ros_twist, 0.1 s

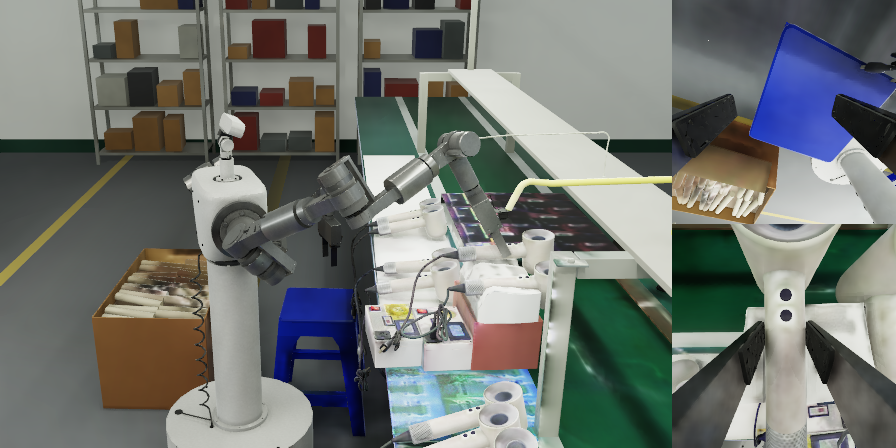R 586 -651 246, 46 -17 -87, -33 -94 1, 38. L 477 431 -194, 2 1 -100, 1 -100 -1, 94. Base. Camera -387 -2150 947, 31 89 -34, 95 -33 0

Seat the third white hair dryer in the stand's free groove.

right_twist: {linear: {x: -0.025, y: -0.006, z: -0.002}, angular: {x: -0.03, y: 0.13, z: -0.03}}
right_gripper: {position: 0.000}
left_twist: {linear: {x: 0.000, y: 0.000, z: 0.000}, angular: {x: 0.00, y: 0.00, z: 0.00}}
left_gripper: {position: 0.094}
cmd_vel: {linear: {x: 0.000, y: 0.000}, angular: {z: -0.02}}
